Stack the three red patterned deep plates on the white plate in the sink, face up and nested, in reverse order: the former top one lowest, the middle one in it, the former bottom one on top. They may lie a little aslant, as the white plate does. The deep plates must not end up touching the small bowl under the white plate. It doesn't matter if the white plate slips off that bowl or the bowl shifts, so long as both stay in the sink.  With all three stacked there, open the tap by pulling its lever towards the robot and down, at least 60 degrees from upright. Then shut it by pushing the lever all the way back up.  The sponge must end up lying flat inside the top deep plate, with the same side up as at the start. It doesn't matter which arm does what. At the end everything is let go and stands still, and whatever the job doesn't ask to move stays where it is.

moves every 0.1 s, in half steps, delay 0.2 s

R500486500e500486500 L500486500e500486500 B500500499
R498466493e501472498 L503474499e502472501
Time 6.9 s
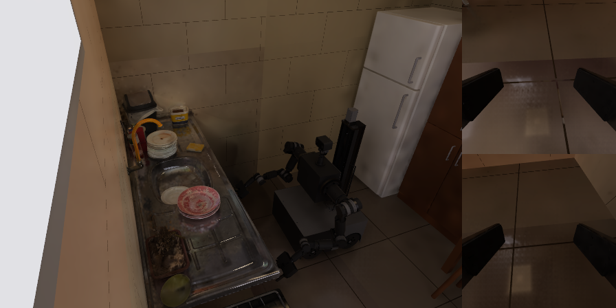C534 R502968763429567479475504597086e619926805 L576982577430568478470500595086e697929608 E500502

R498458493e501464498 L503466499e502464501
R499460496e501464498 L502466501e503464499
R499460496e501466498 L502466501e503464499
R499462496e501466498 L502466501e502466501
R499460496e500464500 L503466499e502464501
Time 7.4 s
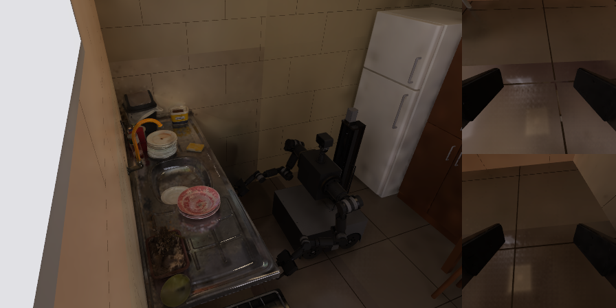C534 R502962764429567479475504597086e619920805 L576975577431569478470500595086e697923608 E500502

R499460496e500464500 L503466499e502464501
R499460496e501464498 L502466501e500464500
R499462496e501466498 L502466501e501466498
R499462496e501466498 L502466501e501466498
R499460496e501464498 L503466499e500464500
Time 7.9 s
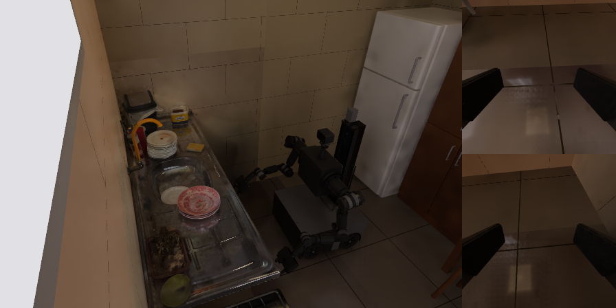C534 R502953763429567479475504597086e619911805 L576966577431568478470500595086e697914608 E500502

R499460496e498464499 L503466499e500464500
R499460496e498464499 L502466501e500464500
R497460495e499464497 L502466501e500464500
R497460495e499464497 L500466500e500464500
R499460496e501466498 L500466500e500466500
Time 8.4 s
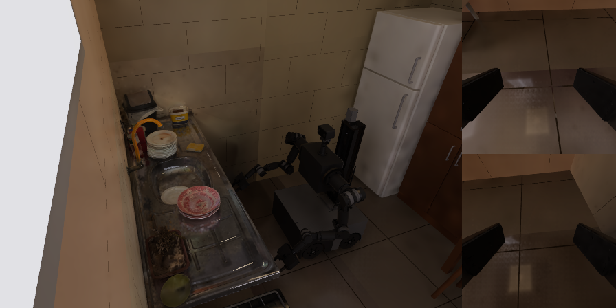C534 R502944763429567479475504597086e619903805 L576957577430568478470500595086e697906608 E500502

R499460496e501466498 L503464499e502466501
R499462496e500464500 L503466499e503464499
R499462496e500464500 L502466501e501464498
R499462496e501464498 L502466501e502464501
R499460496e501464498 L503466499e500464500
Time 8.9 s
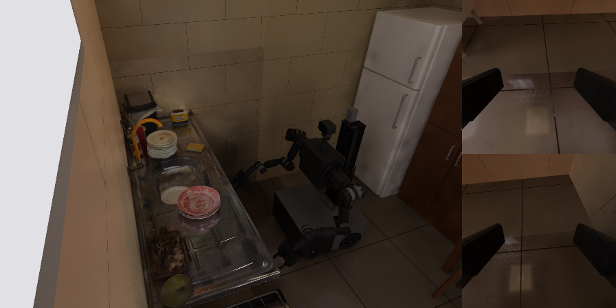C534 R502935764429567479475504597086e619894805 L576949577430568478470500595086e697897608 E500502

R499460496e501464498 L503466499e500464500
R499460496e501466498 L502466501e500466500
R499460496e501466498 L502466501e500466500
R499462496e500464500 L502466501e500464500
R499462496e500464500 L502466501e501464498
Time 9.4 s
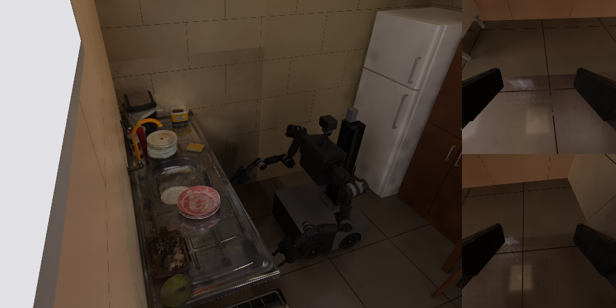C534 R502927764429567479474504597086e619885805 L576940577430568478470500595086e697888608 E500502

R499460496e501464498 L502466501e501464498
R499460496e501464498 L501464498e500464500
R499460496e501464498 L501466498e500464500
R499462496e501466498 L502466501e502466501
R499462496e500466500 L502466501e502466501
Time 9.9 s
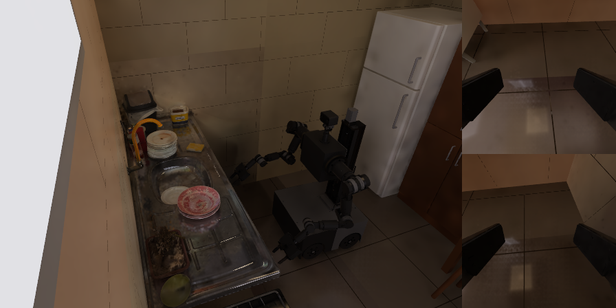C534 R502918763429567479475504597086e619876805 L576931577430568478470500595086e697879608 E500502

R499460496e500464500 L502466501e500464500
R499460496e501464498 L502466501e502464501
R499460496e501464498 L503466499e501464498
R499460496e499464497 L503466499e501464498
R499462496e499466497 L502466501e502466501
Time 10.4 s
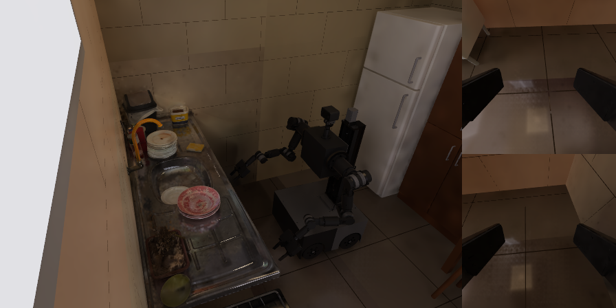C534 R502909764429567479475504597086e619868805 L576922577430568478470500595086e697870608 E500502

R499462496e498466499 L502466501e500466500
R497460495e498464499 L503466499e500464500
R497460495e499464497 L503466499e500464500
R499460496e501464498 L502466501e500464500
R499460496e501464498 L502466501e500464500
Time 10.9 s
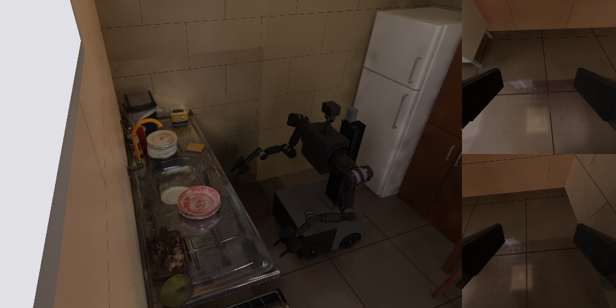C534 R502899763429567479475504597086e619858805 L576913577430568478470500595086e697861608 E500502

R499460496e501464498 L500464500e500464500
R499462496e501466498 L502466501e501464498
R499462496e500466500 L502466501e503466499
R499460496e500464500 L503466499e500466500
R499460496e501464498 L503466499e500464500
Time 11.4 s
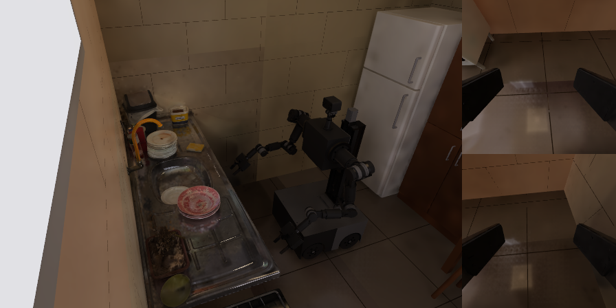C534 R502891763429567479474504597086e619850805 L576905577430568478470500595086e697853608 E500502

R499460496e501464498 L502466501e500464500
R499460496e501464498 L502466501e500464500
R499462496e501464498 L503466499e500464500
R499462496e500466500 L502466501e500466500
R499460496e498466499 L500466500e500466500
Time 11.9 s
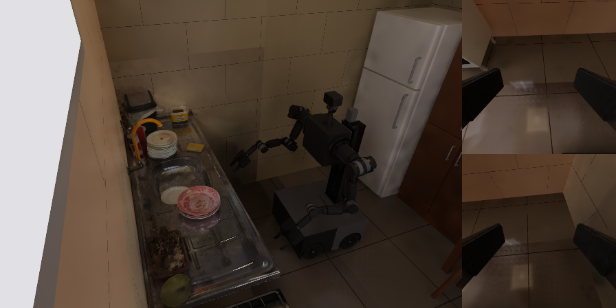C534 R502883763429567479475504597086e619841805 L576896577430568478470500595086e697844608 E500502

R499460496e499464497 L501466498e501464498
R499460496e501464498 L503464499e503464499
R497460495e499464497 L502466501e502464501
R497462495e499464497 L502468501e502464501
R499460496e501464498 L503466499e502464501
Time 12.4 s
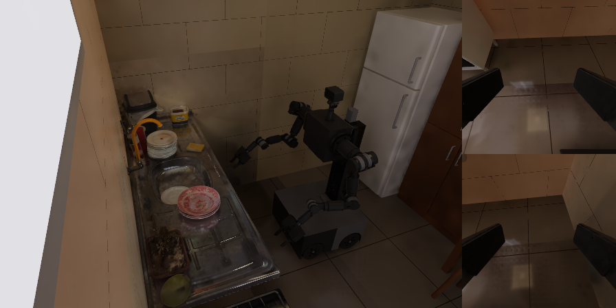C534 R502874763429567479474504597086e619833805 L576887577430568478470500595086e697836608 E500502

R499472496e500478500 L503476499e502478501
R499486496e500492500 L502492501e503492499
R499496496e501498498 Le501498498
R499496496e501498498 Le500498500
R499494496e501498498 Le500498500
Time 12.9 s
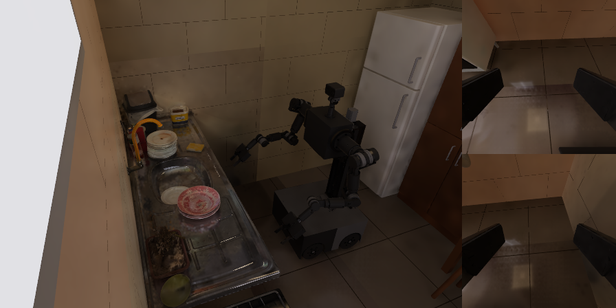C534 R502869763429567479474504597086e619827805 L576882577430568478470500595086e697830608 E500502

R499494496e501498498 Le500498500
R499496497
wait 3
R500484500e500484500 L500484500e500484500
R500472500e500470500 L500470500e500470500
R500464500e500466500 L500464500e500466500
R500464500e500466500 L500464500e500466500
R500464500e500464500 L500466500e500464500
R500464500e500464500 L500464500e500464500
R500464500e500464500 L500464500e500464500
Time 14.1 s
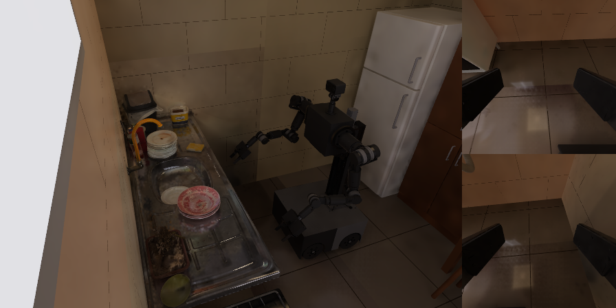C534 R502861763429567478474504597086e619820805 L576875577430568478470500595086e697823608 E500502

R500464500e500464500 L500464500e500464500
R500464500e500464500 L500464500e500464500
R500466500e500466500 L500466500e500466500
R500480500e500480500 L500480500e500480500
R500494500e500494500 L500492500e500494500
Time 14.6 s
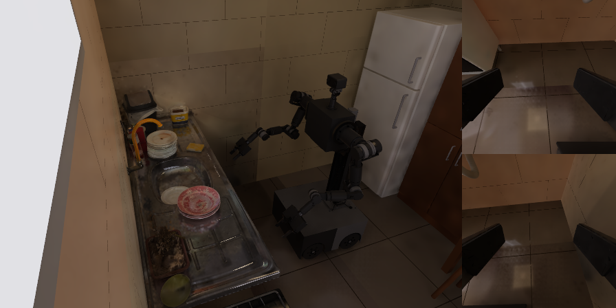C534 R502852763429567478474504597086e619812805 L576865577430568478470500595086e697815608 E500502

Re500498500 Le500498500
Re500498500 Le500498500
Re500498500 Le500498500
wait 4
E440638
E440638
E479592
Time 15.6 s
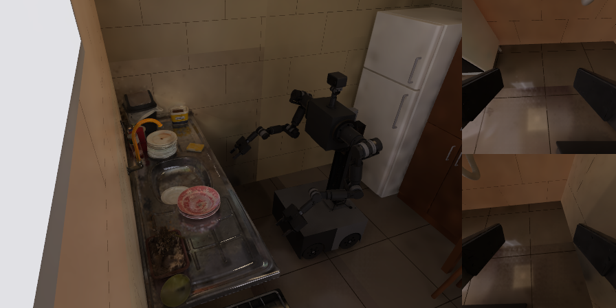C534 R502851763429567478474504597086e619810805 L576864577430568478470500595086e697813608 E499505

E499525
hold
hold
R502488496496500498460
R503476492492502495460
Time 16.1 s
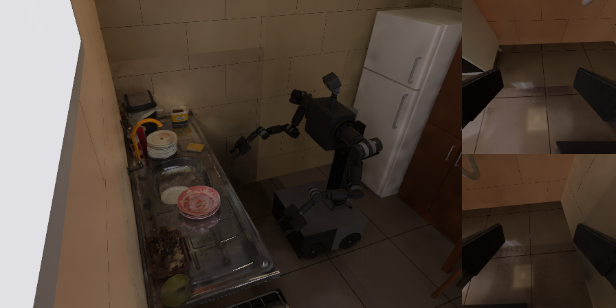C534 R502851763429567478474504597086e619810805 L576864577430568478470500595086e697813608 E488530

R506456484487504493460
R512442479481504490470e467484533
R515418471473506485488e454480536
R517400469472506481500
R518390461468508481500
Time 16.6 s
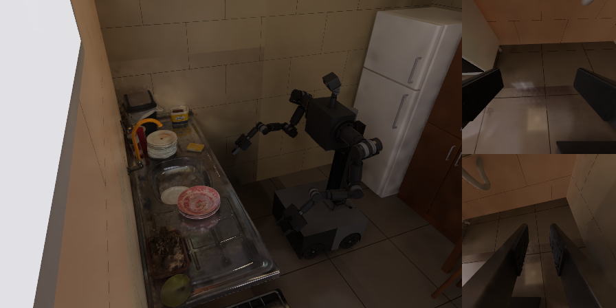C534 R505838758434569471479521596023e613807806 L576864577430568478470500595086e697813608 E488530

R518388461464508479500
R518386461464508479500
R518386459466508481500
R518386459466506481500
R518386459464508481500
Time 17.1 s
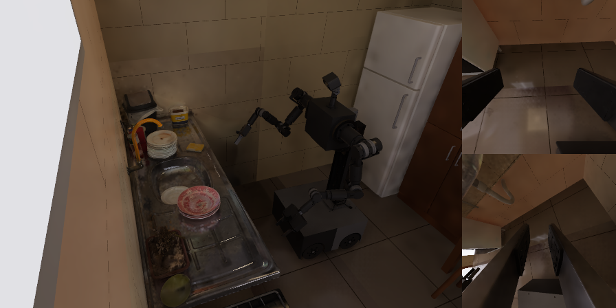C534 R510811749444569455494551586021e600802802 L576864577430568478470500595086e697813608 E488530

R520386460464508481500
R520386460466506481500
R518388461466506481500
R518390463466508481500
R515410469473506485500
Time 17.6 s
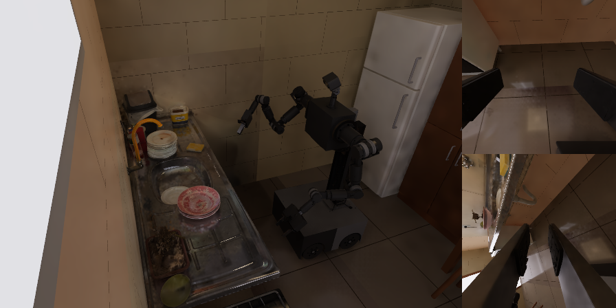C534 R515780738452561436513577563021e587792791 L576864577430568478470500595086e697813608 E488530

R512428475479504490500e474468494
R508450483485502493500e481478508
R505468490492502495500
R502484496
R500494500
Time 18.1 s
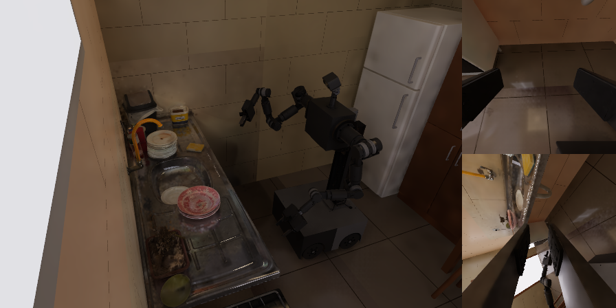C534 R518761732456551426525586544021e579783786 L576864577430568478470500595086e696813608 E488530

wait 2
B504502502
B509504505
B513506507
B516507508
B517508509
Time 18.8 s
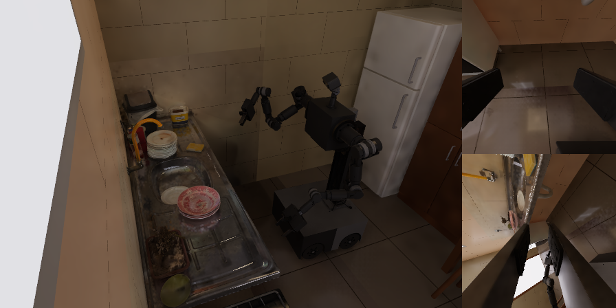C534 R517759730456551426526586543021e577782784 L575864576430568478470500595086e696813607 E488530

B518508510
B518508510
B518509510
B517509509
B517509509
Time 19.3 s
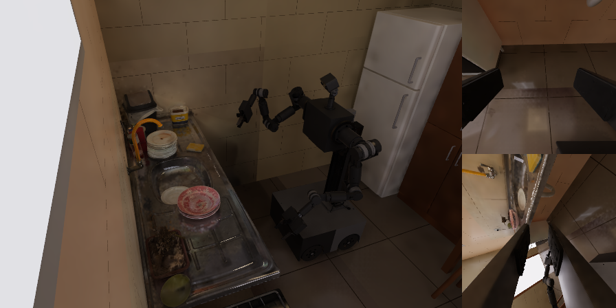C534 R512759722457551425525586544021e571782778 L574864569431568476468500595086e694813603 E488530

B517508510
B517508510
B518508510
B518508510
B518508509
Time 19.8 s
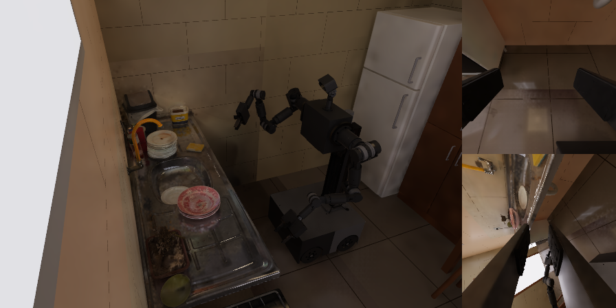C534 R508759715459551424524586545021e566782772 L573864563431568475466500594086e692813600 E488530

B517509509
B517509509
B517509510
B517508510
B518508510
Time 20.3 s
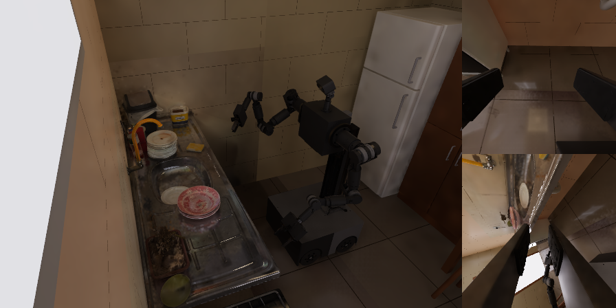C534 R503759707461551423523586545021e560782765 L572864556432568473464500593086e690813596 E488530

B518508510
B518508510
B517508510
B517508509
B517508509
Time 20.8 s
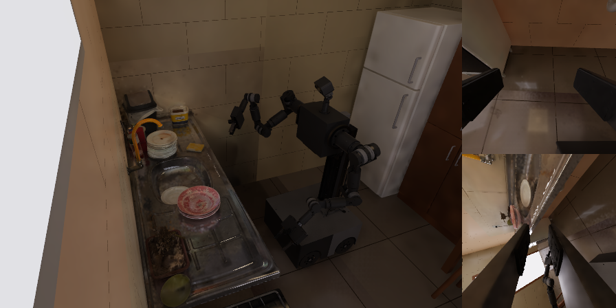C534 R499759698463551422522586546021e554782758 L571864550433568472461500592086e688813592 E488530

B517509510
B518509510
B518509510
B518508510
B518508509
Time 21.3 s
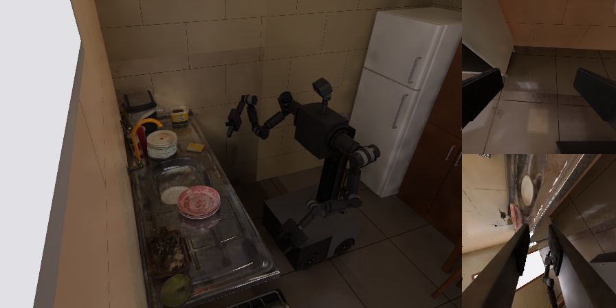C534 R495759689465551421521586546021e548782750 L571864542433568470459500591086e687813588 E488530

B517508509
B517508510
B517508510
B517508510
B517508510
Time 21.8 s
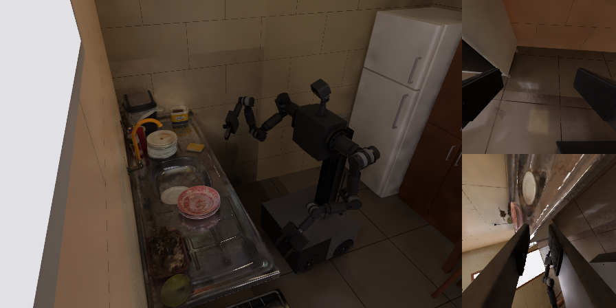C534 R491759680467551421520586547021e543782743 L571864536434568468457500590086e685813584 E488530

B518508509
B518509509
B518509509
B518509509
B517508510
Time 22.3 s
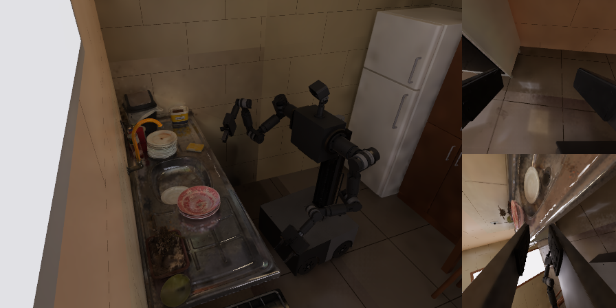C534 R487759672468551420519586547021e538782736 L570864529435568467455500589086e684813580 E488530

B517508510
B517508510
B517508510
B518508510
B518508510
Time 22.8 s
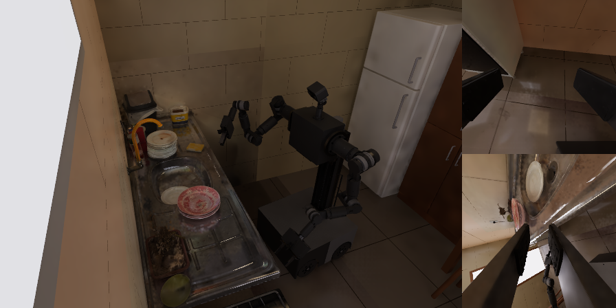C534 R484759664470551419518586548021e533782729 L570864523436568465453500588086e683813576 E488530

B518508509
B518508509
B517508509
B517508510
B517508510
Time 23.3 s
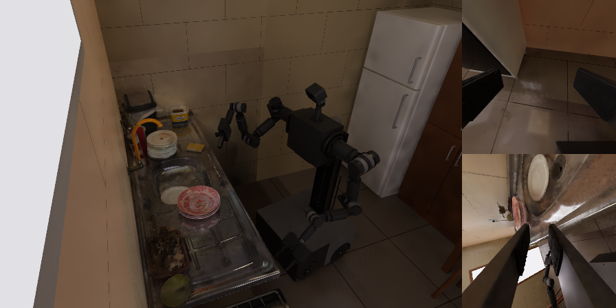C534 R480759654472551418516586548021e528782720 L570864515437568464451500587086e681813571 E488530

B517508510
B518508510
B518508509
B518509510
B518509510
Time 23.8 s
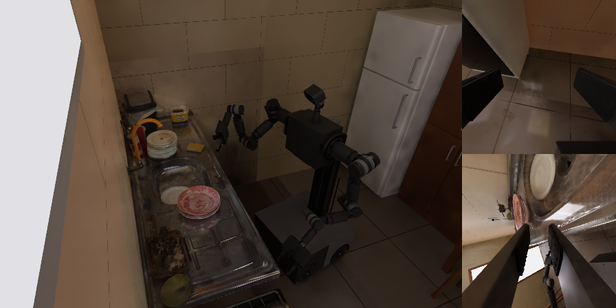C534 R478759646474551418515586548021e524782713 L571864509437568462449500586086e680813568 E488530

B517509510
B517508510
B517508509
B518508509
B518508509
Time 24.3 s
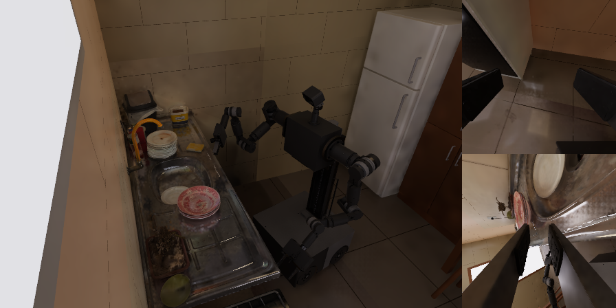C534 R475759637476551417514586549021e519782705 L571864502438568461447500585086e679813563 E488530

B518508510
B518508510
B517508510
B517508510
B517508510
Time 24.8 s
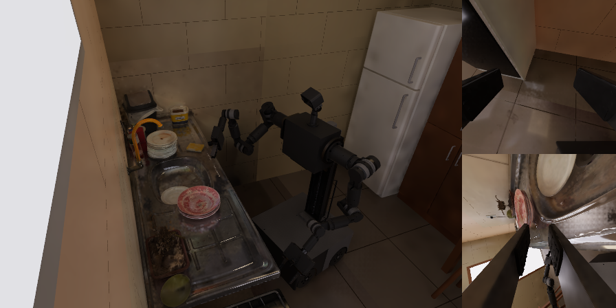C534 R472759628478551417513586549021e515782697 L571864496439568459445500583086e678813559 E488530

B518508510
B518508509
B518508509
B518508509
B517508510
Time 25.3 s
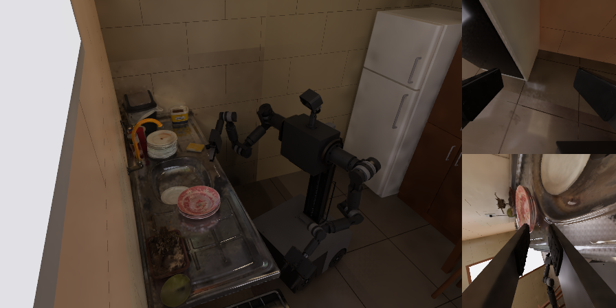C534 R469759618480551416512586549021e511782688 L572864488440568458442500582086e677813555 E488530

B517508510
B517508510
B518508510
B518508510
B518508510
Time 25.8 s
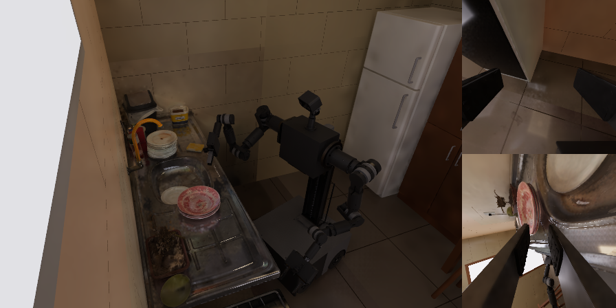C534 R468759609482551416511586550021e507782681 L573864482441568456441500581086e677813551 E488530

B513506507
B509504504
hold
hold
hold
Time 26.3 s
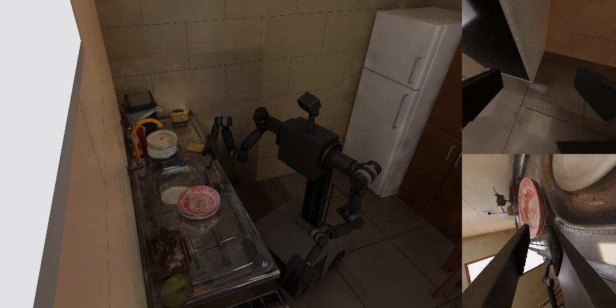C534 R466759602484551415510586550021e504782674 L574864477442568455439500579086e676813548 E488530

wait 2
R498504490
R498508481503498499500
R494518462507498499500
R492526443509500500500e495490497
R492526438510500498500e492486498
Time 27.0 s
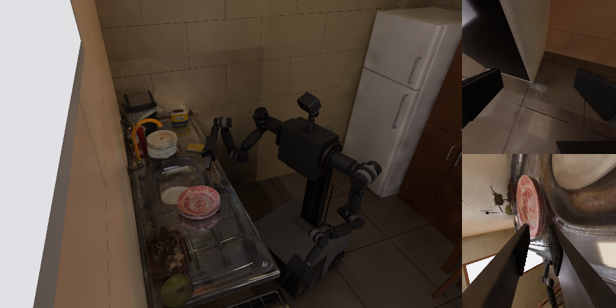C534 R465761598485553416510585552021e504782673 L574864477442568455439500579086e676813547 E488530

R490526442510500498500
R494516457
R497510474503500499500
R497504488
Re491496509
